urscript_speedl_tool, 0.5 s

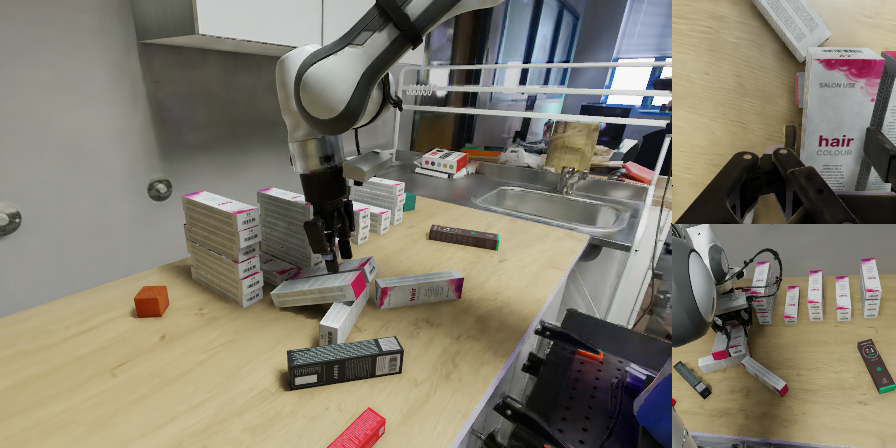R 12 287 577, 21 97 -9, -43 1 -90, 55. Camera 365, 1 35 94, 100 -2 0

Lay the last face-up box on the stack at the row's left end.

speedl(in_tool([0.000, 0.000, 0.020, 0.00, 0.00, 0.00]), a=5)
rq_move(94)
